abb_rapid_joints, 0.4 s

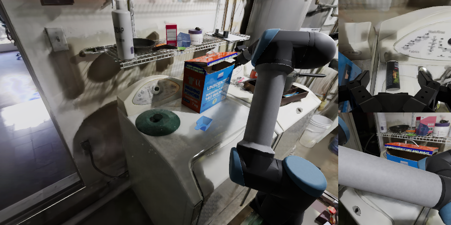R joints -236 -54 72 -132 -56 -51, 666 -515 161, 64 3 -76, 3 -100 -1, 85. Camera -3 519 560, 66 -50 -56, -59 -81 2
MoveAbsJ [-236.5,-53.9,72.0,-131.7,-56.5,-51.1], vmax, fine, tool0;
g_MoveTo 84.8;

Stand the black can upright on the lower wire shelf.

MoveAbsJ [-236.7,-54.3,72.1,-130.2,-58.0,-52.2], vmax, fine, tool0;
g_MoveTo 85.0;
